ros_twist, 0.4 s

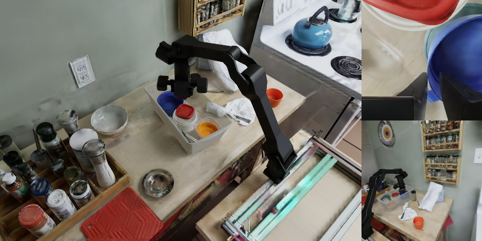R 435 53 82, 5 -6 -100, 71 71 -1, 11. Camera -147 556 815, 50 -43 -75, -64 -77 0

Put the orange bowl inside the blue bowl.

twist: {linear: {x: -0.091, y: -0.112, z: 0.165}, angular: {x: 0.04, y: -0.14, z: -0.36}}
gripper: {position: 0.013}
